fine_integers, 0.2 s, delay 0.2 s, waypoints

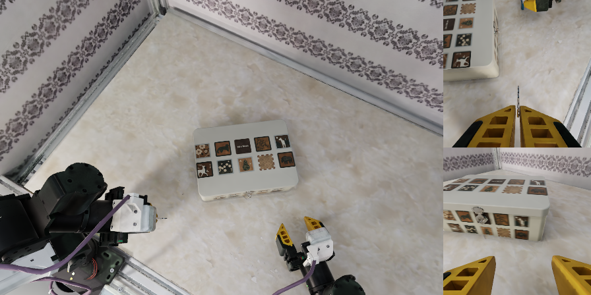R 295 -113 79, 68 68 -27, 71 -71 1, 51. L 149 161 168, 37 -61 -70, -86 -51 -1, 1. Camera 164 12 752, 30 16 -94, 49 -87 1
29465,-11256,7854,-20278,-8470,-15392,5077,14871,16058,16840,22572,-12850,9539,121

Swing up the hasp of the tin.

28616,-7842,8205,-20680,-7633,-15886,5142,14874,16054,16842,22538,-12857,9629,0
